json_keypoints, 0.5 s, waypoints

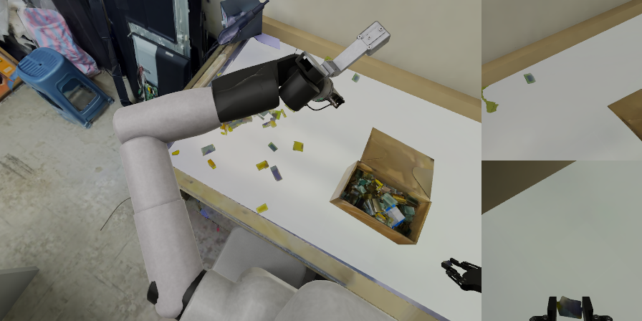R 367 -421 15, 36 44 -82, 77 -64 0, 25. L 583 119 228, 64 -31 -70, -49 -87 -6, 27. Camera 108 162 747, 31 17 -94, 49 -87 1
{"right": {"points": [323.8, -474.7, 113.5, 350.2, -407.3, 15.3, 384.5, -435.6, 15.1]}, "left": {"points": [506.2, 155.9, 312.5, 571.8, 98.4, 227.0, 594.6, 138.9, 229.9]}}

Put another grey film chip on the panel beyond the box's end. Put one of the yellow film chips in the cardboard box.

{"right": {"points": [323.7, -474.6, 113.4, 359.5, -415.0, 15.1, 374.9, -427.8, 15.0]}, "left": {"points": [446.9, -25.1, 258.8, 476.5, -98.7, 168.1, 494.2, -89.5, 168.6]}}
